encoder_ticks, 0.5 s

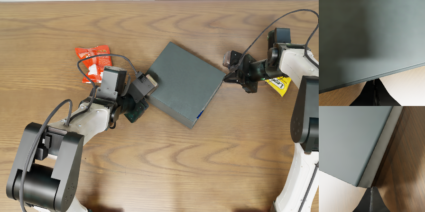R joints -4 130 88 -43 -44 -80, 436 -164 37, 10 68 -72, 98 -19 -4, 0. L joints -15 103 48 -4 21 29, 365 95 43, 38 -47 -80, -75 -66 2, 0. Camera 37 30 917, 33 2 -94, 0 -100 -2
2008,3523,3046,1560,1549,1143,0,1878,3224,2599,2007,2291,2374,0

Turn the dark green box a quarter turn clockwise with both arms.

2013,3383,2832,1640,1536,1129,0,1897,3356,2796,1958,2313,2403,0
